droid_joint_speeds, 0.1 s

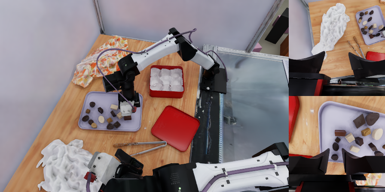R joints 37 138 122 -67 -19 -73, 377 4 44, -11 33 -94, 94 35 2, 45. L joints 22 66 65 -44 23 22, 301 367 232, 75 -13 -64, -16 -99 0, 86. Camera 192 428 817, 14 -54 -83, -97 -24 -1

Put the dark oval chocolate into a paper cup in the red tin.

[0.00, 0.00, 0.01, -0.01, 0.00, -0.02, 0.49, 0.00, 0.00, 0.00, 0.00, 0.00, 0.00, 0.00]
